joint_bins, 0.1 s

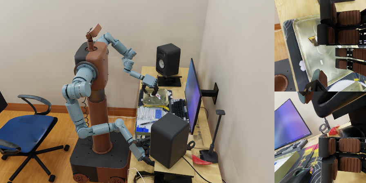R joints 103 -85 61 78 -49 -72 -7, 494 -482 103, 79 61 8, -41 43 80, 141, tips -78 -44 123, -124 -202 93, -97 -212 92, -14 -82 62, 5 -92 53. L joints -126 -71 -24 110 22 -68 125, 426 158 80, -21 11 -97, 97 16 -20, 35, tips -73 78 105, -75 122 111, -52 133 110, -12 82 60, 8 92 54. Camera 495 -1561 1272, -9 82 -56, 99 10 0

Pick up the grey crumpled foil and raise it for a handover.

124 129 127 138 132 125 117 254 128 128 128 128 128 128 128 128 128 128 128 128 128 128 128 128 128 128 128 128 128 128 66 128 128 128 128 128 128 128 128 128 128 128 128 128 128 128
